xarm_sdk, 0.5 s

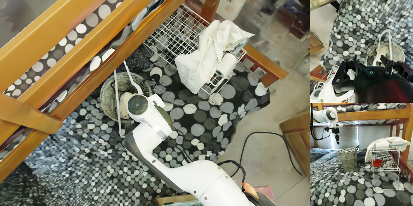R 512 334 376, 6 -6 -100, 26 96 -4, 88. Camera 310 311 1411, 25 -2 -97, -8 -100 0
arm.set_servo_cartesian([511.9, 333.6, 376.0, -177.7, 4.0, 165.0])
arm.set_gripper_position(847)

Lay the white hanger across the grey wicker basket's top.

arm.set_servo_cartesian([513.0, 334.6, 374.3, -177.7, 3.9, 165.0])
arm.set_gripper_position(846)
